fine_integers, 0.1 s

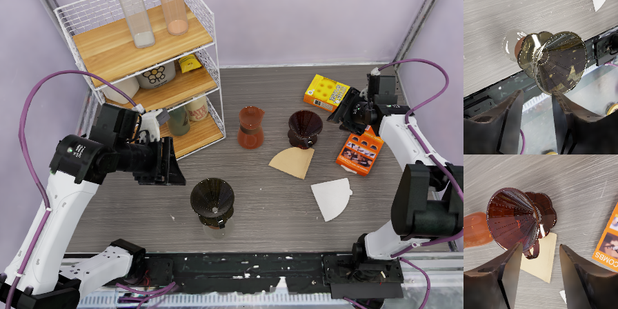R 392 -272 142, 65 20 -73, -26 -85 -46, 42. L 154 160 274, 32 -54 -78, -25 -84 48, 30. Camera -179 6 958, 50 3 -87, -1 -100 -4
39189,-27234,14209,-25607,5908,-8925,4248,15396,16027,27448,25334,-2148,5136,2998

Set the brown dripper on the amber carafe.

39845,-26980,14188,-25447,5972,-7967,4213,15395,16026,27449,25333,-2148,5136,3038
